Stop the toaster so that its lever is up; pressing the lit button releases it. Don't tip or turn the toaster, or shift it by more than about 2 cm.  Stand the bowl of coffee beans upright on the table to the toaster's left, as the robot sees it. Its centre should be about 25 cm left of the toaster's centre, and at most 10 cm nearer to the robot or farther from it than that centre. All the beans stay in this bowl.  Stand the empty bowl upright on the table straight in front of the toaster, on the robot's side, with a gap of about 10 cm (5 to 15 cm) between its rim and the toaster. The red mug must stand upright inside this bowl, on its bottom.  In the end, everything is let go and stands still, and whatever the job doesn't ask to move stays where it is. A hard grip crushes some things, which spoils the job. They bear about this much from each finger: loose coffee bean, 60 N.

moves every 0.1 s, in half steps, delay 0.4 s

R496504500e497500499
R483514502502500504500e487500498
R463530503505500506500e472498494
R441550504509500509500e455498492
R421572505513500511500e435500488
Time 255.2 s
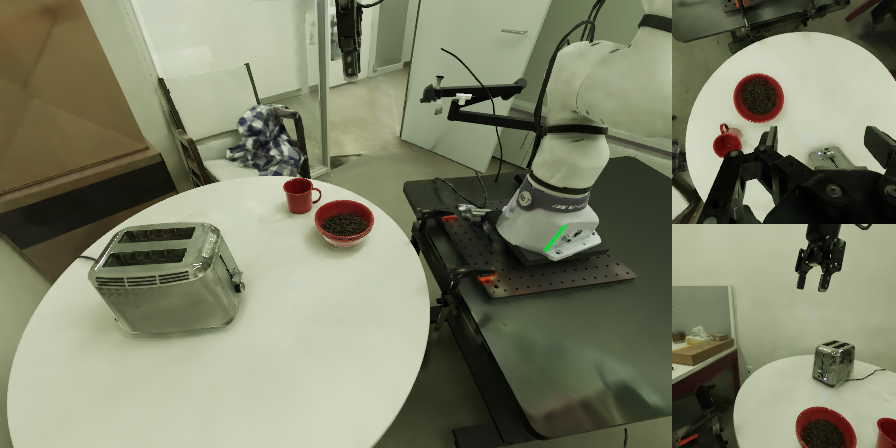C541 R508538385511598485488486402087e620455386

R404592507514498513500e417502487
R393610511517498516500e402506485
R386624510518496518500e391512485
R383634504516494519500e383520487
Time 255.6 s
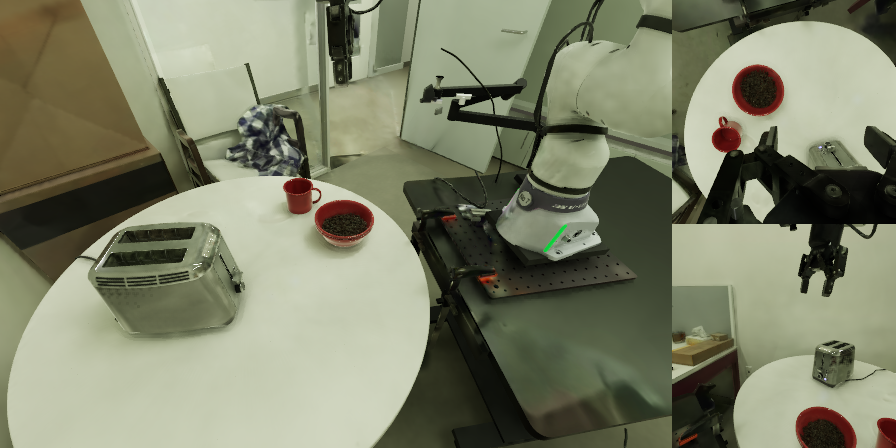C541 R503542385507599486489487401087e616455386

R383644496514492522500e376528492
R385650487512492523500e374536496
R394654478508490525500e371544499
R405656468504490525500e373552503
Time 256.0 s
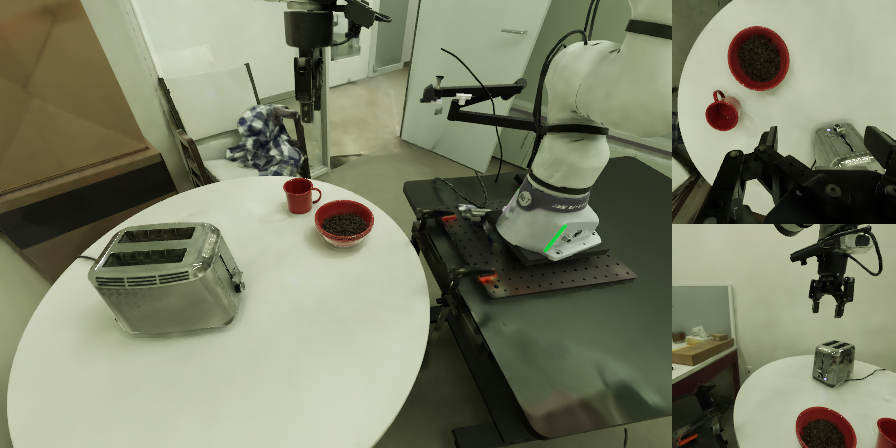C541 R487558385498600493491493401087e604456384

R416654460499490525500e378560507
R429648451498490526500e383566513
R442640445493490526500e391572516
R454630438489492526500e399574519
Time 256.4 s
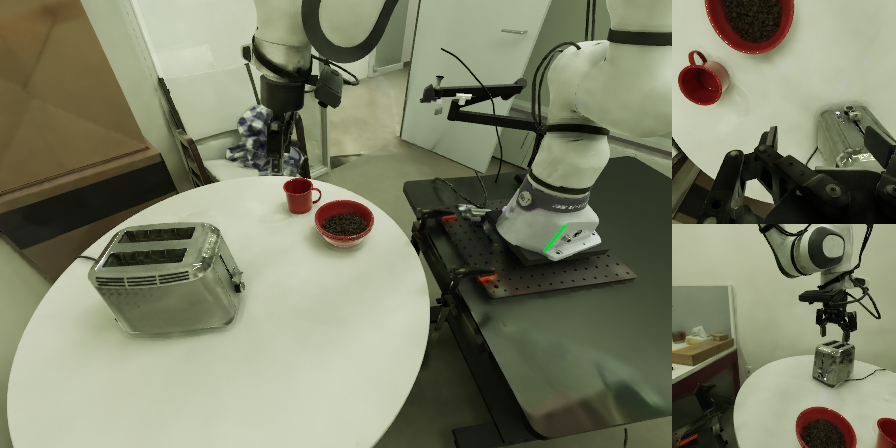C541 R471580382485599497497497400087e586461383

R465616437486494525500e409574520
R475600439485494523500e421572521
R483584441484496522500e433568523
R490568446485496519500e444562522
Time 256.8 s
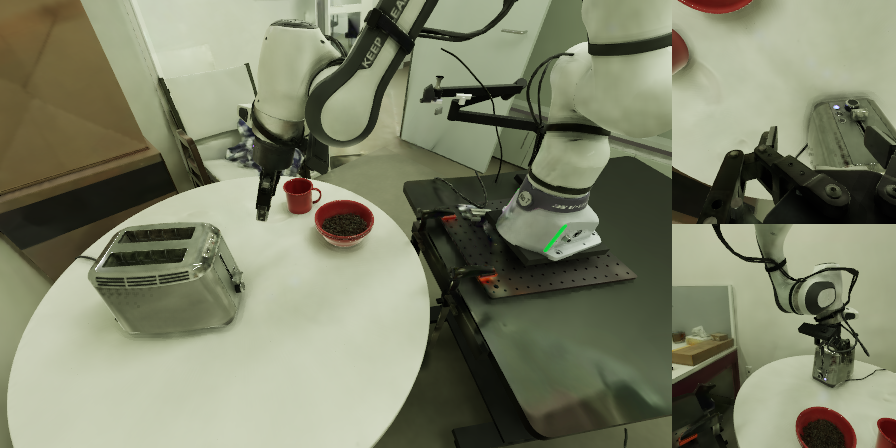C541 R461603374472596494503495400087e569470384

R495552455486496516500e455552521
R496536466489498513500e467542519
R495522478491500509500e480528513
R495508487494502505500e488514508
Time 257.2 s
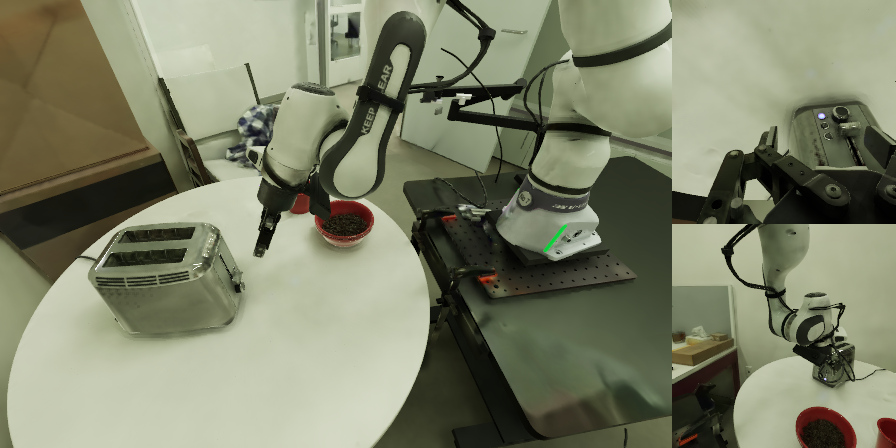C541 R458619364461591487506488401087e557480386

R494498492
R493494495
R494494497
R494494497
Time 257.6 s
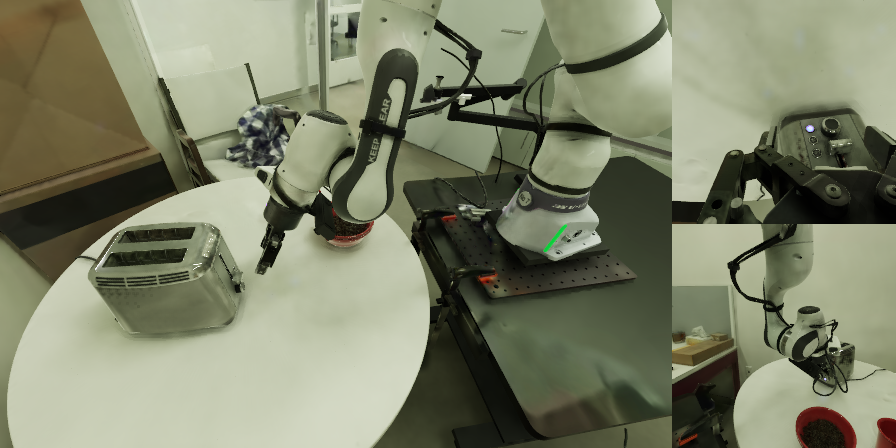C541 R458625359456588482508484402087e551487387

R494494497
R495496498
R497496499
hold
hold
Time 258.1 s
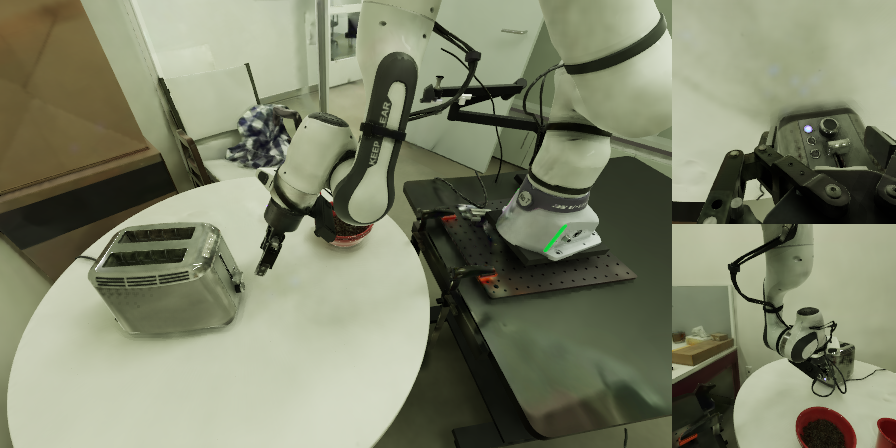C541 R458625358455587481508483402087e551487388

hold
hold
hold
R497512499500500500460
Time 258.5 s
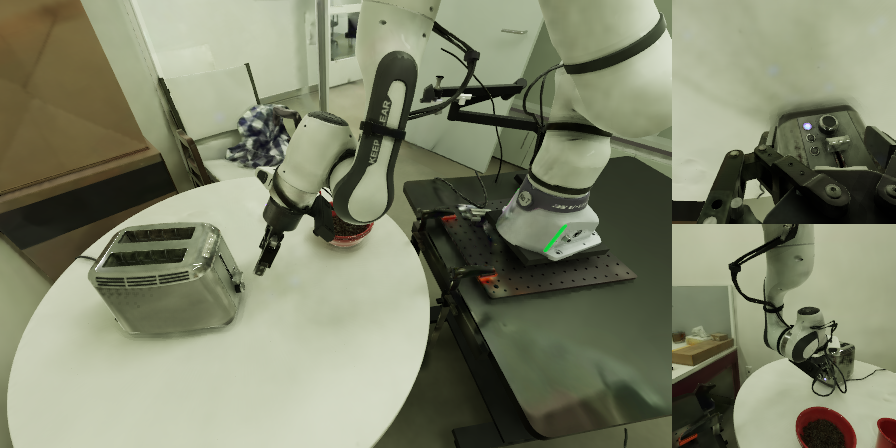C541 R457625358455587481508483402087e551487388

R495524498500500500460
R490536498500500500460
R486544498500500500460
R481548499501498502460
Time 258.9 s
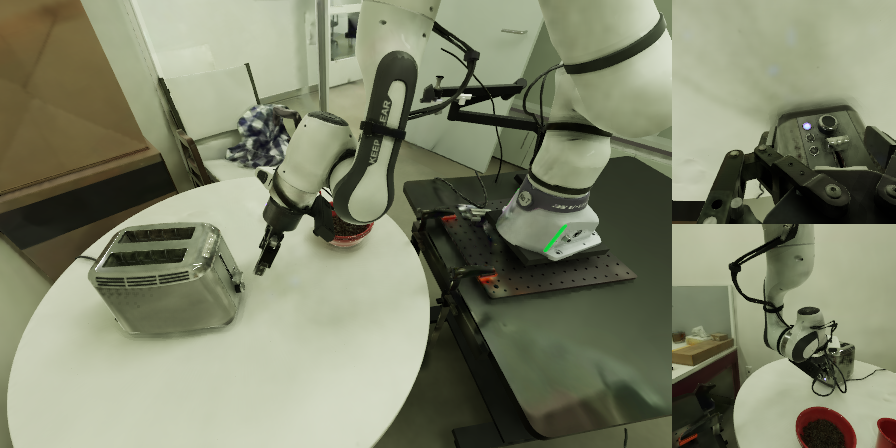C541 R457625358455587481508482402085e551488388

R479548499503498501460
R473542500503498501460
R469536500504498503467
R464528501504498503477
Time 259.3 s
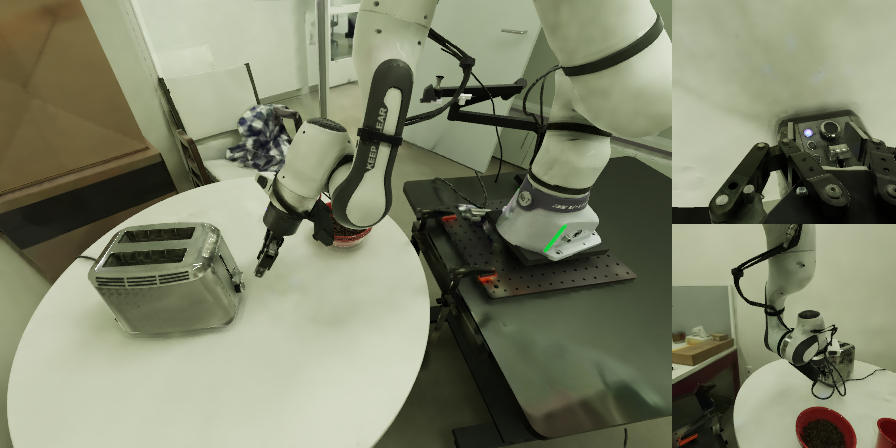C541 R457629358455587480507482402048e549490389

R464522501505498502487
R463518499505496502500
R463516499504496500500
R464514501505496497500
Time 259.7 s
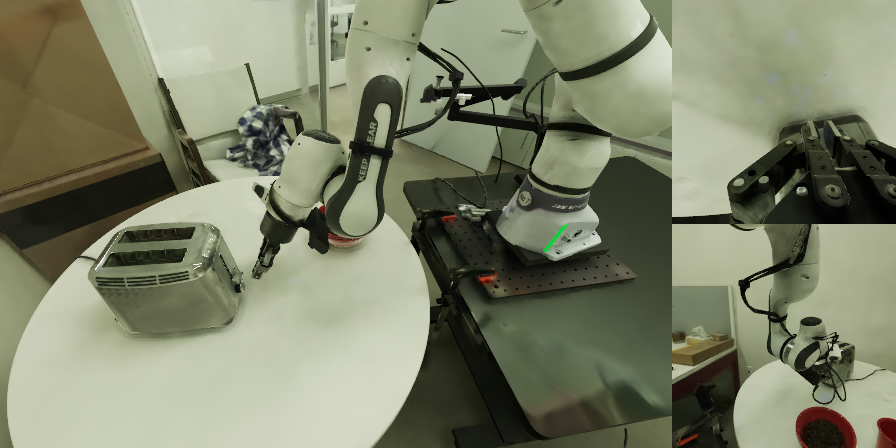C541 R454634357455587480507480402008e546495389

R466514500505496497500
R475514499505496497500
R484514499505496497500
R507510501505496497500
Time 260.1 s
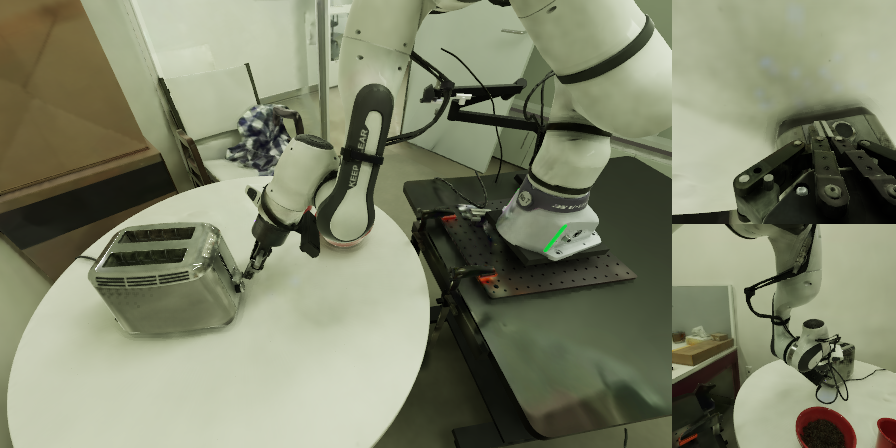C541 R449635357453586479507480402000e544498389

R529508503505496497500
R552496505505496497500
R573482507505496497500
R574454509505496497514
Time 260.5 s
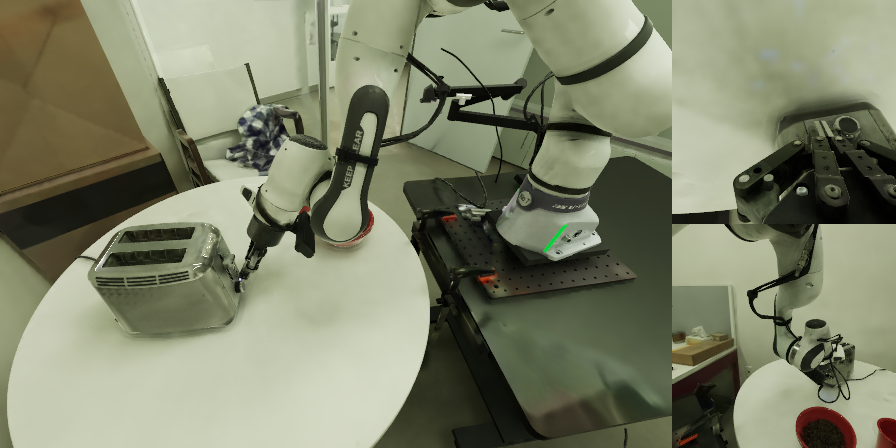C541 R447635357453586480507480402000e544499389

R570428513505496497512
R560408516505498497519
R557398515505498497510
R557402513504498495516
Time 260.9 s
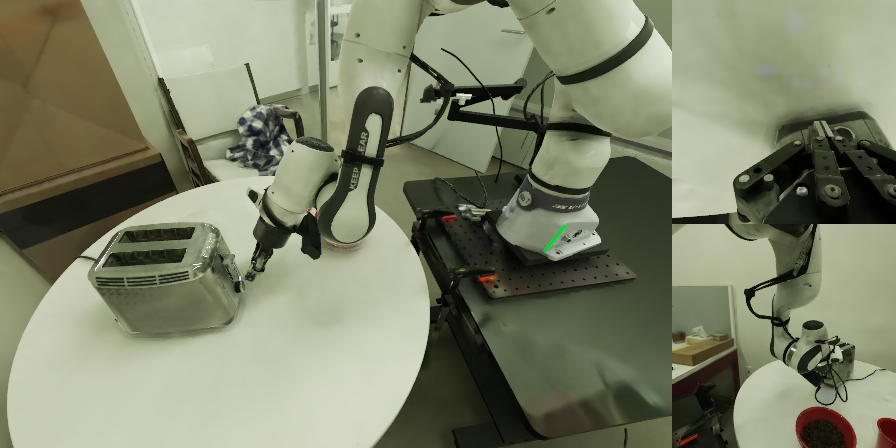C541 R451635356454586479507480402001e544498389

R557412511503498494508
R550440510504500491507
R544466511504500491500
R536484508504500491500
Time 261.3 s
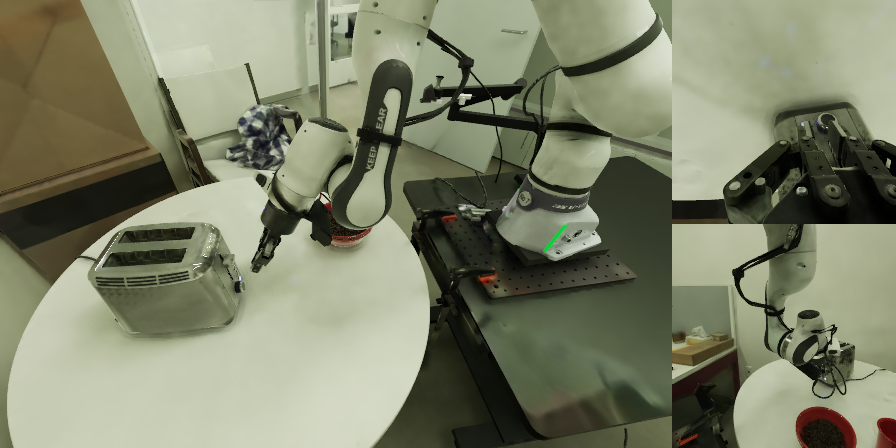C541 R455624357452585479508481402022e550489389

R531494507503500492500
R526498507503500494500
R523498506503500494500
R519494506503500494500
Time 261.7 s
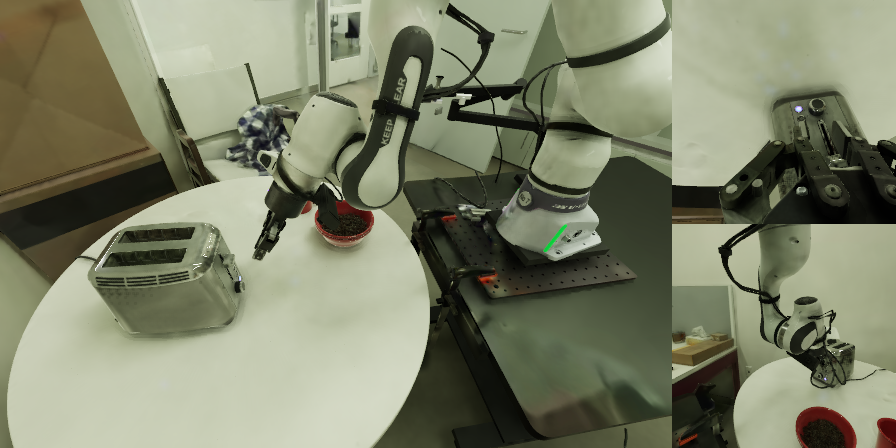C541 R459615358452585480509481402030e556481390

R512494505
R505494504
R502498504
hold
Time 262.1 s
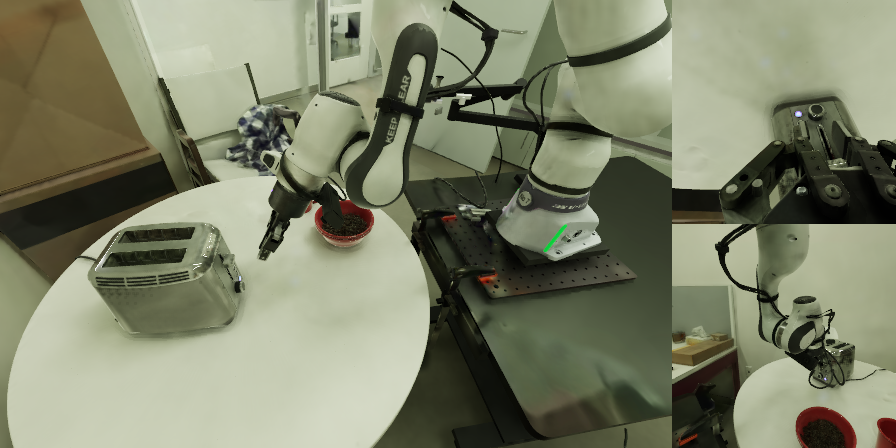C541 R461616358454586480508482402030e557480389

R498504501
R497504499
R496502497
R496502497
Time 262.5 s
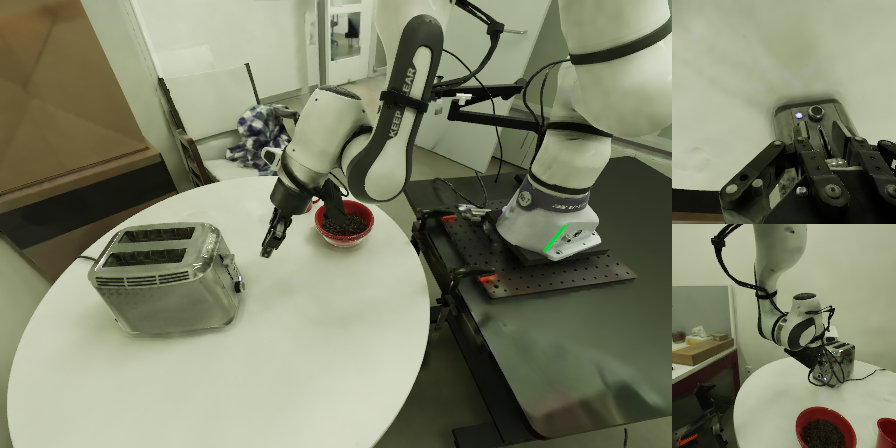C541 R463615358455587481508483402030e559478389

R496502497
R496502497
R495502498
R496502500
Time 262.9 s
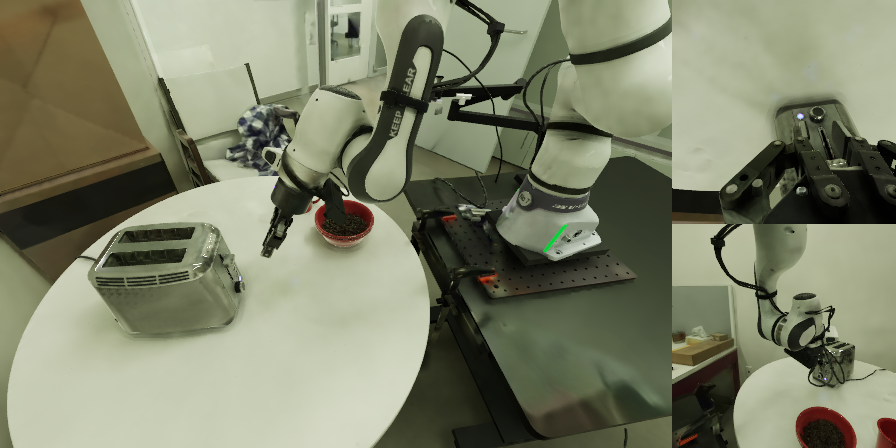C541 R463615359455588481508483402030e559478389

R496502500
R496502500
R496500500
R495500498
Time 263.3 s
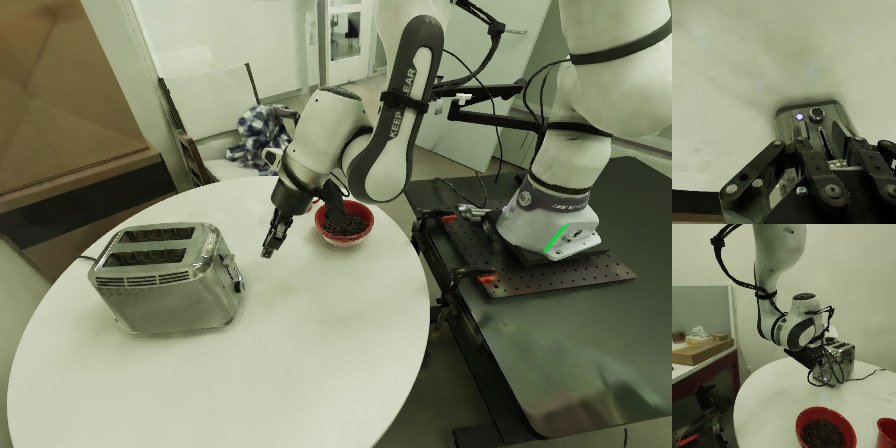C541 R463615359456588481508483402030e559478389

R504506507501500497500e501500502
R529516530504504487500e511490499
R568528562509512470500e526474493
R610532594515518456500e546458489
R648520615519524445500e567442486
R674502617520530442500e584432484
R681484606516532444500e591430484
R668474584514530452500e587438486
R631474556509522466500e571452490
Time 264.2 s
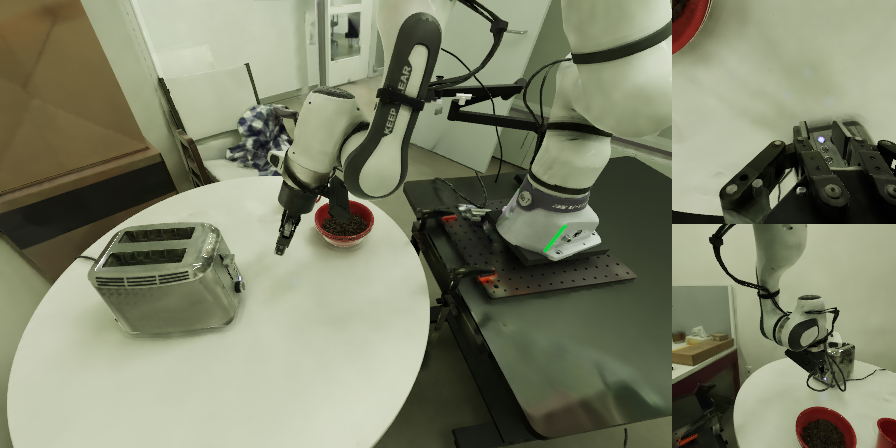C541 R471621368468594488498486401030e561477388

R585478526506514481500e550468492
R551484507502508490500
R531490500502504495500
R522492500
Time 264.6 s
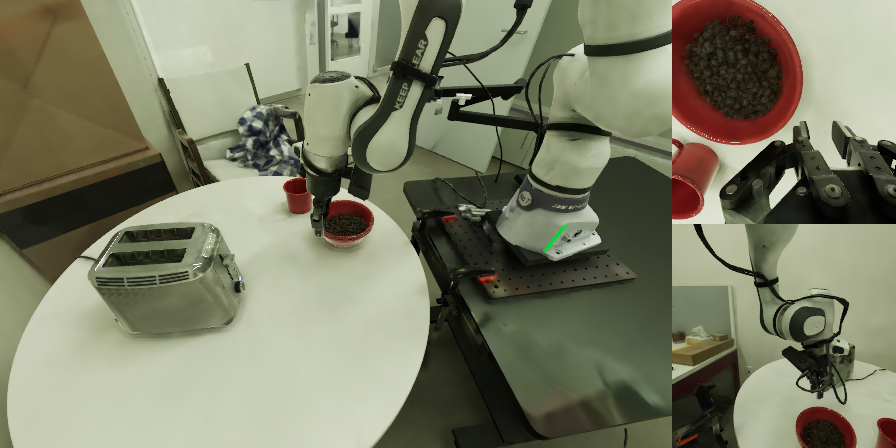C541 R493622384494600498481497402030e569470387

R520494499
R519494501
R516492501
R510492502
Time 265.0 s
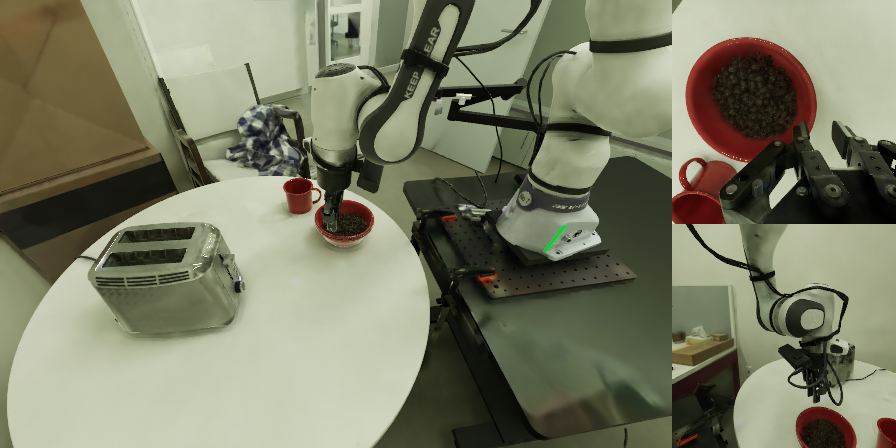C541 R499621386499600500477499403030e573467386

R505494502
hold
hold
hold
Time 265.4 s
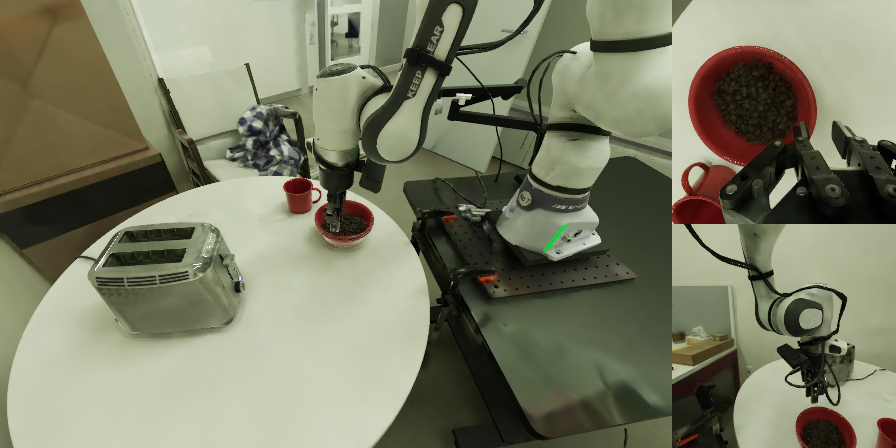C541 R501620386501600500476500403030e574466386

hold
hold
hold
hold
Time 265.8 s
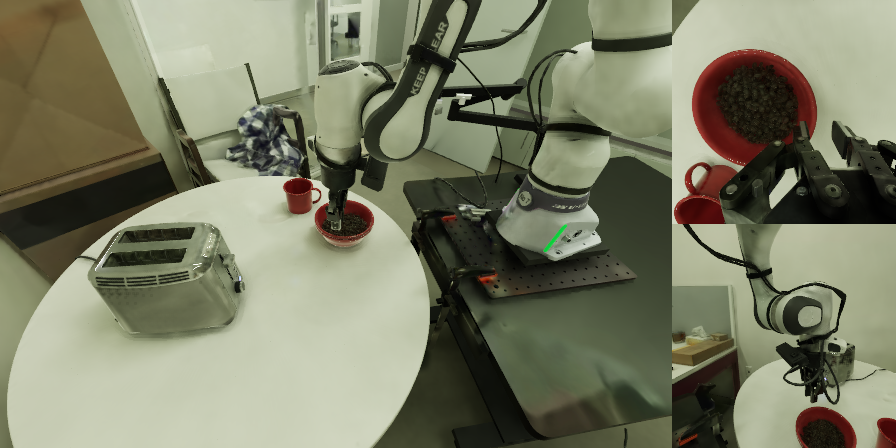C541 R502619386501600500476500403030e575466386

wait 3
R498518501
R498532501
R500544500
R495548498
R489546497
R485536497
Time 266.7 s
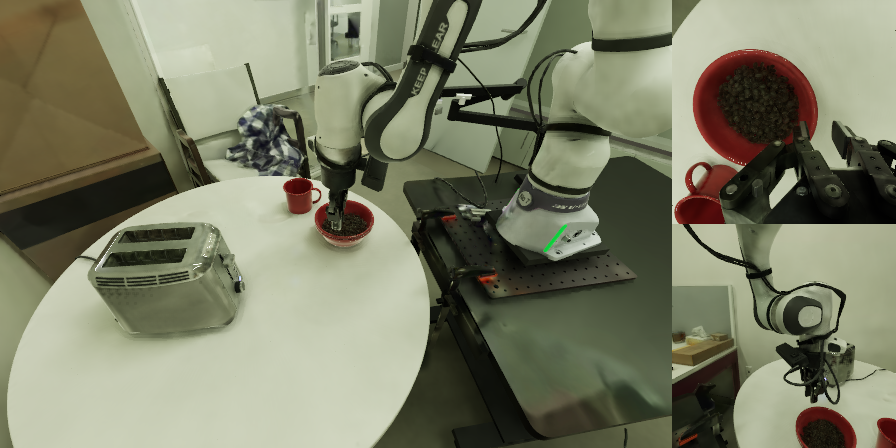C541 R502620387501600500476501403030e575466386

R483532498
R481528499
R481528499
R481528499
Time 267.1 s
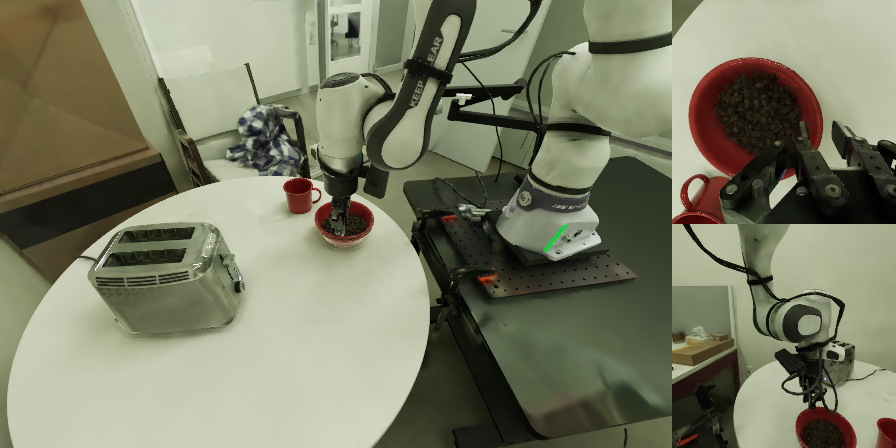C541 R504625387503600500476501403030e572468386

R483528498
R483524498
R483518498
R481514499
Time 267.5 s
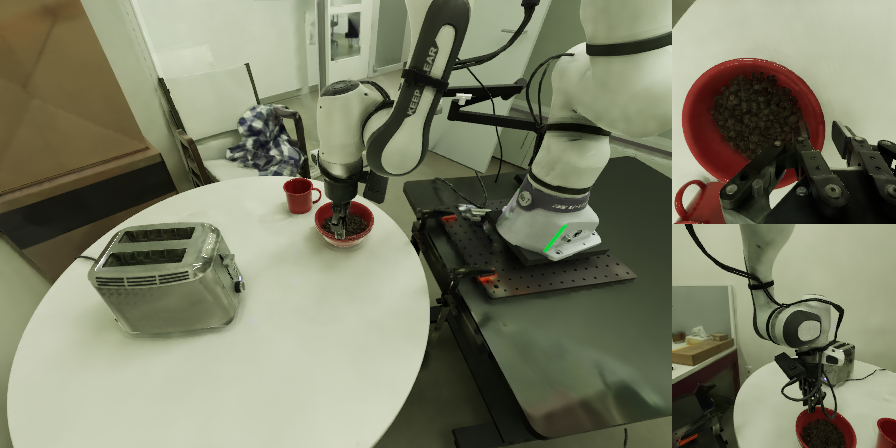C541 R504628387503600500476501403030e569470386

R481510499
R481510499
R486510498
R492508497
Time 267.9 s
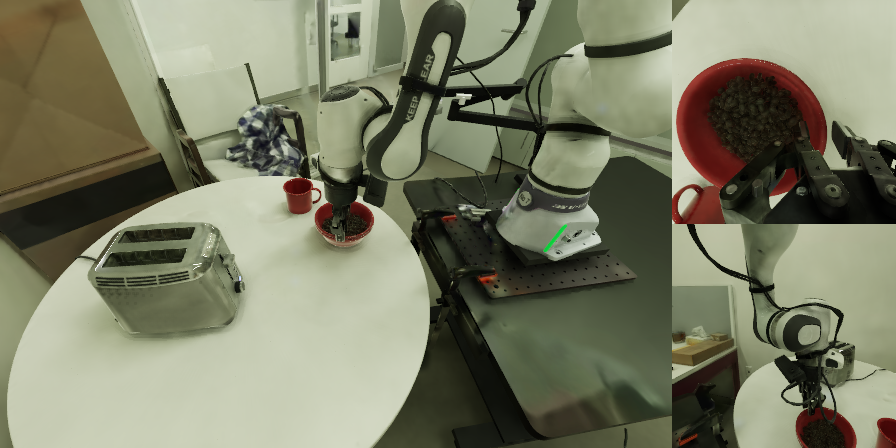C541 R504630387503600500476501403030e567471386

R496504500
hold
hold
hold
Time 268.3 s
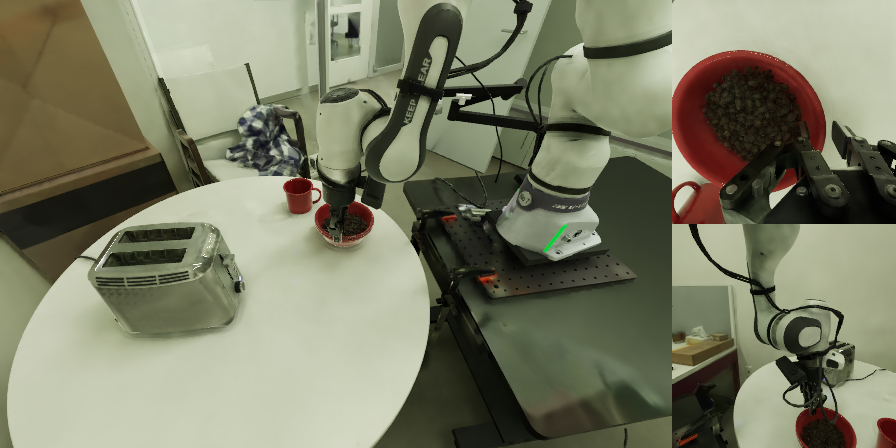C541 R502631386501600500476500403030e566472386

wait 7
R502498499500500500470
R502498499500500500470
R502498499500500500473
R502498499500500500484
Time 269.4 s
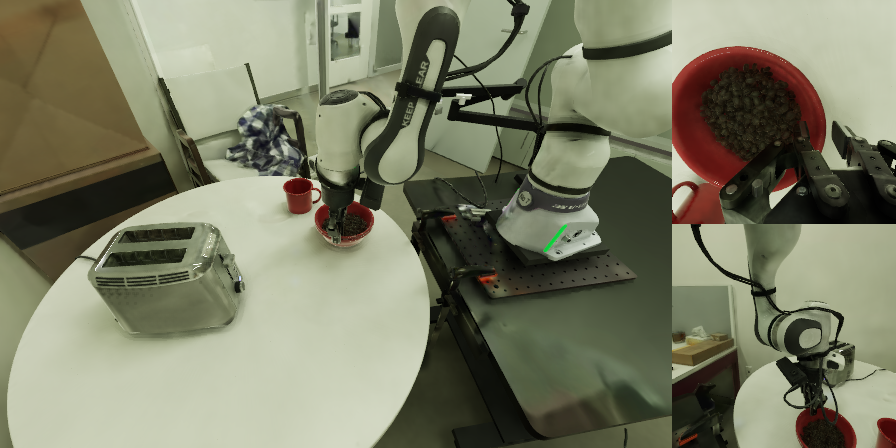C541 R502631386501600500476500403030e565472386

R502498499500500500488
R502498499500500500488
R502498499500500500488
hold
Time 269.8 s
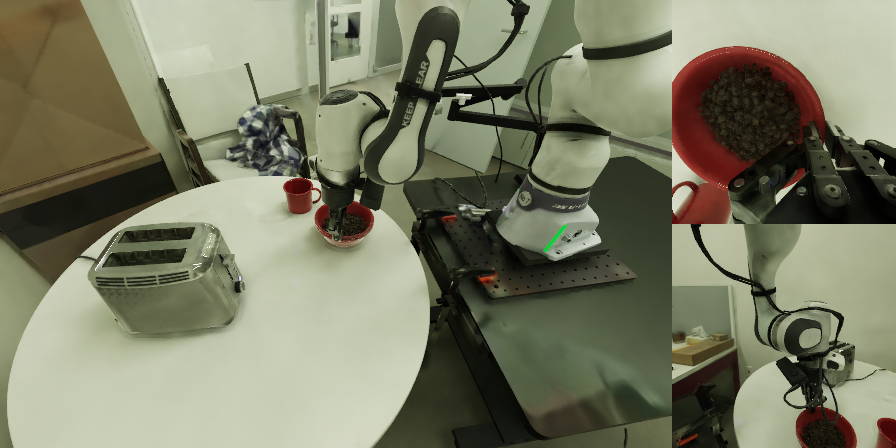C541 R502631386501600500476500403011e566472386

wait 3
R502488499
R502478499
R502470499
R503464501
R504466500511500494490
R507470501520500492490
R507474501533500490490
R503478501536500488490
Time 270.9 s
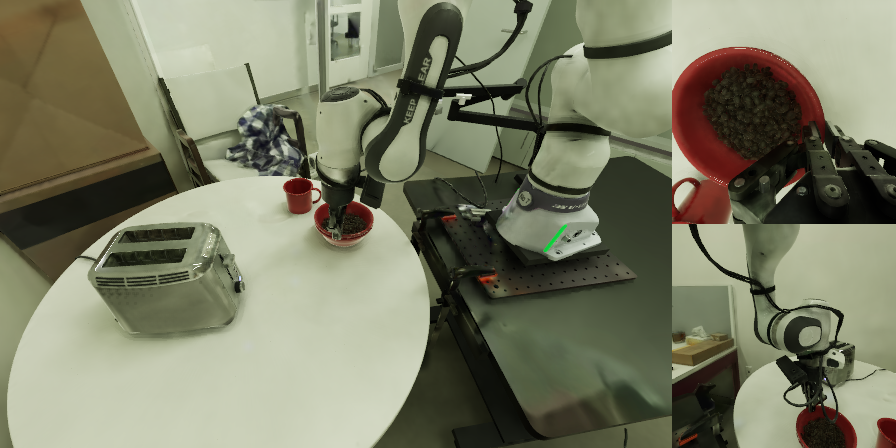C541 R501629387500600500476500403011e567471386

R499480503541502488491
R496482509541502488492
R495484512544502489492
R491484514544502489492
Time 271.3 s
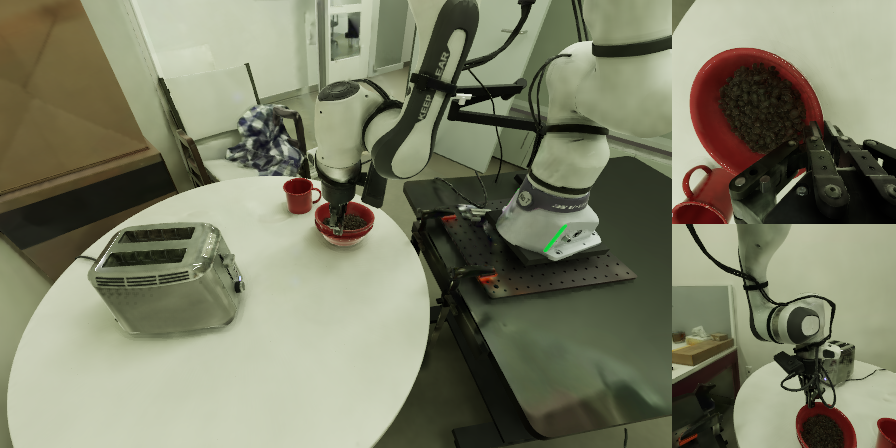C541 R503626386502599510478511403009e570469382

R489478513544502489493
R486474512544502489493
R484466513545502488493
R486460512545502488493
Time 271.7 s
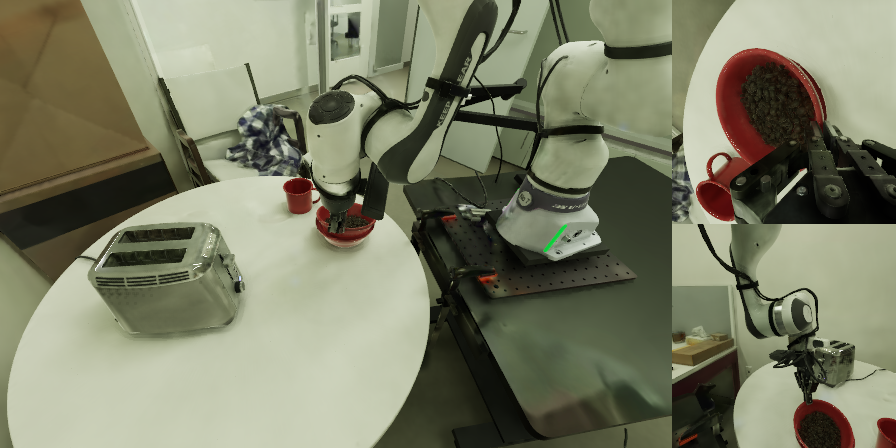C541 R504623386507595530478531407007e571469374

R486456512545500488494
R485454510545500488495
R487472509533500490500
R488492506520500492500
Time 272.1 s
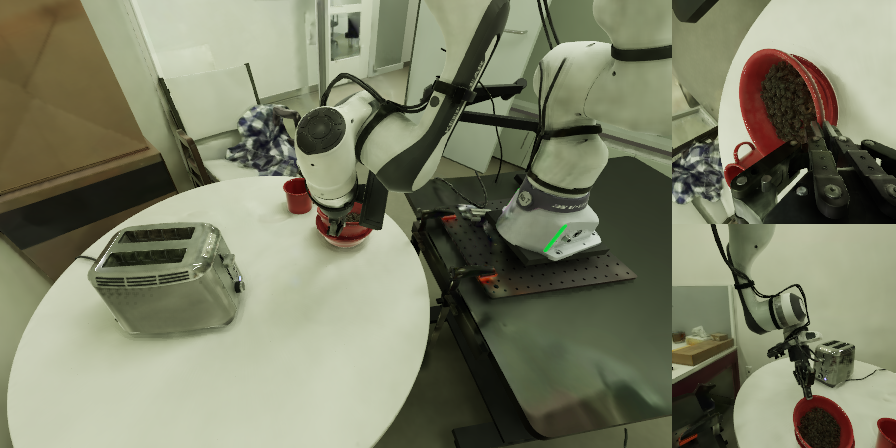C541 R504617387511587548480550416006e572469368

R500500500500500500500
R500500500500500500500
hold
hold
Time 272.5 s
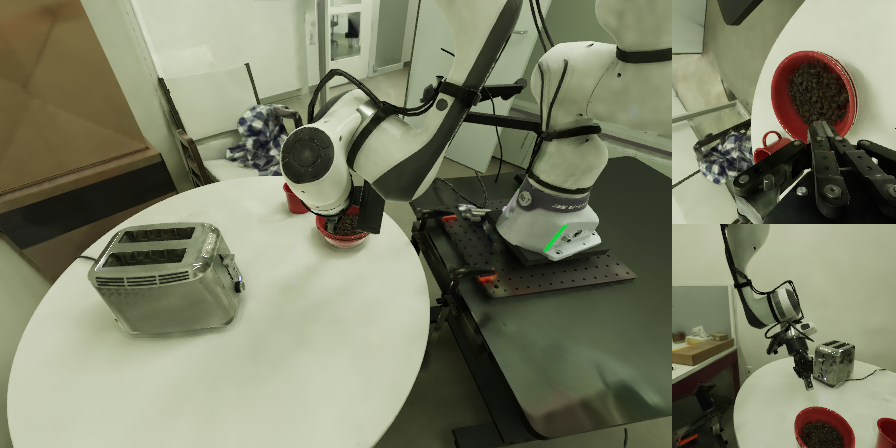C541 R504610387514576563482565426000e572470364

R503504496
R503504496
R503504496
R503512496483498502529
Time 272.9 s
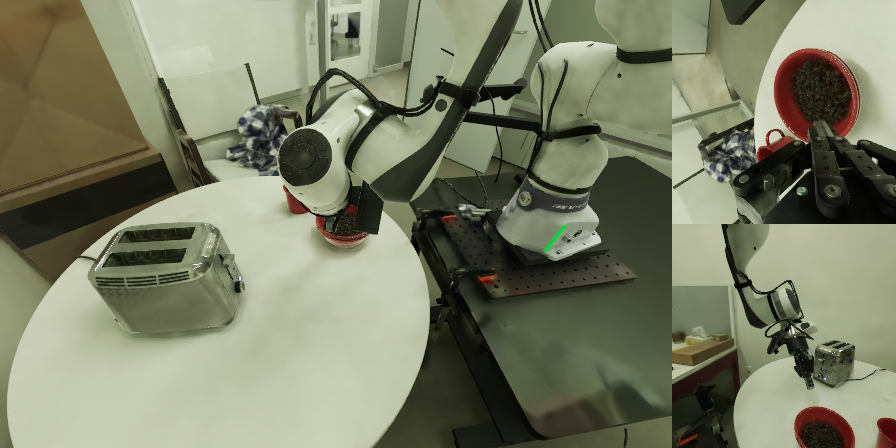C541 R503609388514575564481566427000e572470364

R503520496466498504529
R504526498452500507527
R505524502445500506517
R505520502441500508507
R505518497442498510500
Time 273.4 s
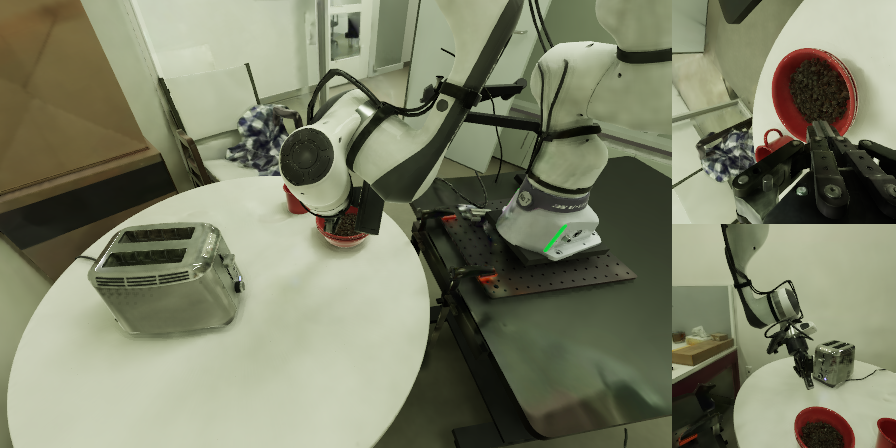C541 R503610387513577562481564425007e572469365

R506518495442498510500
R505518493442498510500
R503520492443498512500
R499520494445498511500
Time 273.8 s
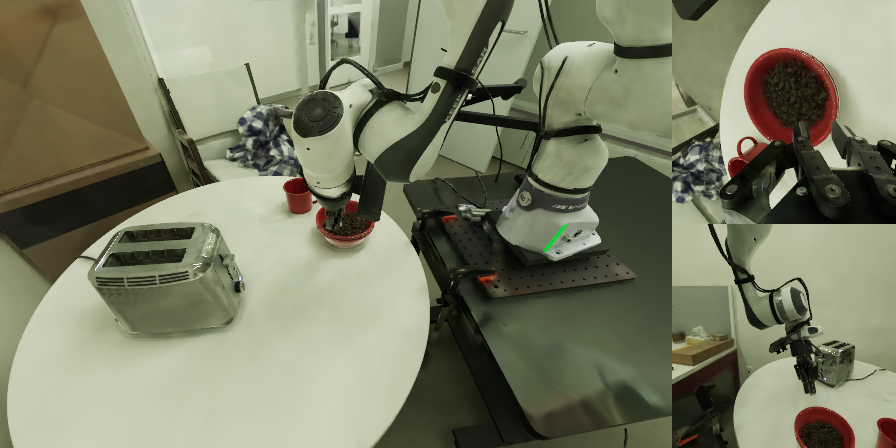C541 R503615387509591541478542412030e574467371

R497528499462498509500
R496536502479498507500
R495544498491498505500
R493550495495498503500
